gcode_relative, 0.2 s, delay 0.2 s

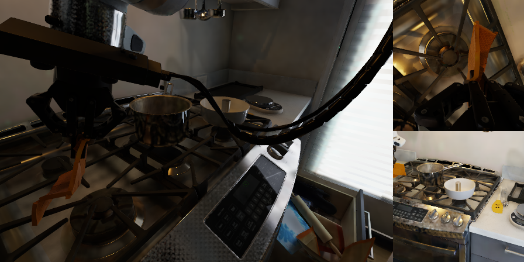R 487 421 147, 2 26 -97, 18 95 26, 10. Camera 158 402 324, 75 -49 -45, -52 -85 4

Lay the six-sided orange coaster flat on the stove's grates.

G91 G1 X-3.6 Y-16.2 Z-17.3 A4.2 B-0.9 C-0.3 S0.2
